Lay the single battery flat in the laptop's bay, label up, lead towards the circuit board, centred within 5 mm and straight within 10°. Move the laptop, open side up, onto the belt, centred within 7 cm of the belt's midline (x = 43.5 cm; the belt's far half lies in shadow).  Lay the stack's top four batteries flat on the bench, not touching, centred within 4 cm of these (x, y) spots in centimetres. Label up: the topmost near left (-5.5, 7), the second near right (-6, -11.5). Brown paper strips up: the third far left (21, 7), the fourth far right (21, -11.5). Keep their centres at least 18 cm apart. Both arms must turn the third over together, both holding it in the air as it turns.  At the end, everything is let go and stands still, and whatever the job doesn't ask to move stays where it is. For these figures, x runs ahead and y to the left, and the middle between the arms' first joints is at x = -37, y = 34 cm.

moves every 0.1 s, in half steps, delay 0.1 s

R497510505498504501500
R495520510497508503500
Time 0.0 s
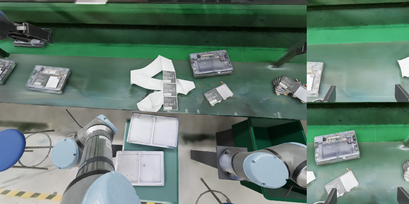C570 R622584323504589546600499493088 L399580338503588548600501491087

R490532516497514503500
R489538518495516504500
R487542521495518506500
R487544521495518506500
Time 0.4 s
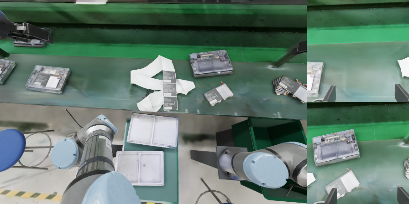C570 R621588325505590544599501487088 L399580338503588548600501491087

R487544521495518506500
R487544521495518506500
R486544521495518504500
R486544521495518504500
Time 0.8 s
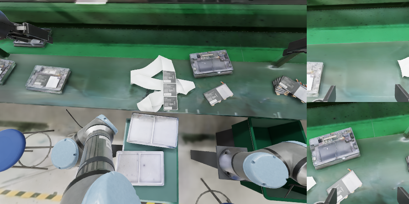C570 R619593327506591542598503480088 L399580338503588548600501491087

R486544521495518504500
R486544521495518506500
R487544521495518506500
R487544521495518506500
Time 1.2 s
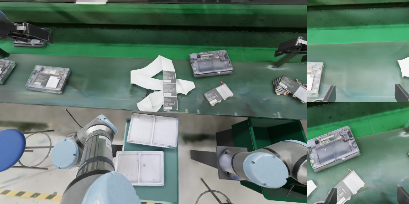C570 R618598330508592540596504472088 L399580338503588548600501491087

R487544521495518506500
R487544521495518504500
R487544521495518504500
R486544521495518504500
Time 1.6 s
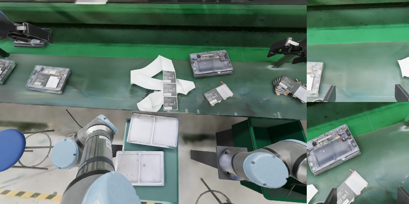C570 R616603332509592537594505465088 L399580338503588548600501491087

R486544521495518506500
R486544521495518506500
R487544521495518506500
R487544521495518506500
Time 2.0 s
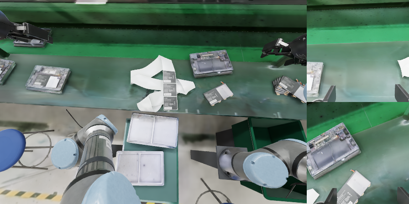C570 R615608334510593535590506458088 L399580338503588548600501491087

R485544519495518506500
R485544519495520506500
R485544519495520504500
R486544521495520504500
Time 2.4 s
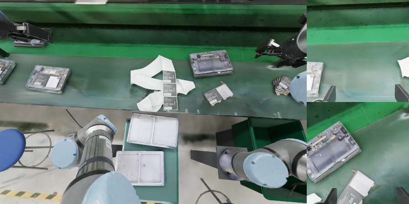C570 R613614337510594532587507451088 L399580338503588548600501491087

R486544521495518504500
R487544521495518506500
R487544521495518506500
R486544521494518506500
